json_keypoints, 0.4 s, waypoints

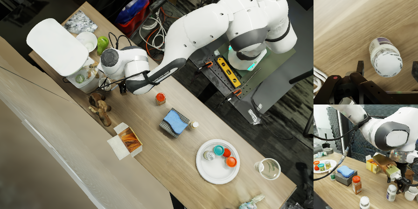R 613 -249 85, -1 0 -100, 44 90 0, 66. Camera 677 96 1165, -12 -15 -98, -78 62 0
{"arm": {"points": [614.2, -249.9, 204.7, 594.2, -287.9, 84.6, 632.5, -210.6, 84.7]}}

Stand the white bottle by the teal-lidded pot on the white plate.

{"arm": {"points": [610.2, -247.6, 198.3, 590.6, -285.5, 78.1, 628.7, -208.1, 78.5]}}
